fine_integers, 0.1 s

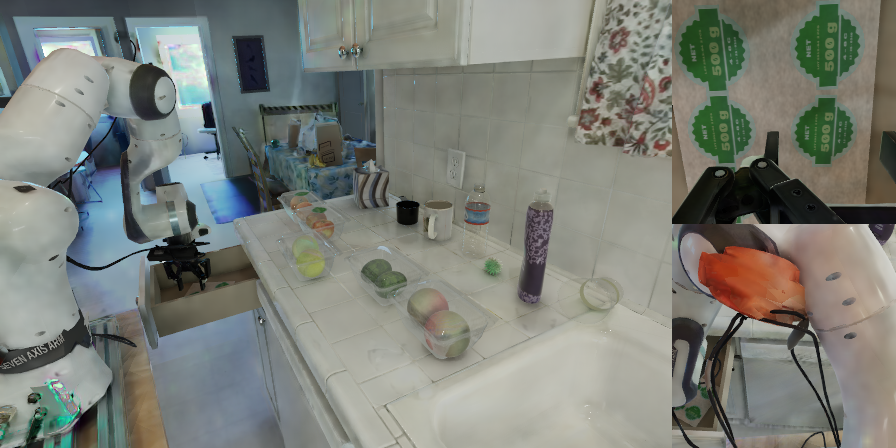R 285 455 -140, 0 0 -100, -83 56 0, 67. Camera 166 -698 489, 46 80 -38, 85 -52 -6
28487,45508,-13996,14782,-27682,34,6735

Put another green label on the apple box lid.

28564,45831,-14370,14634,-27738,19,6789
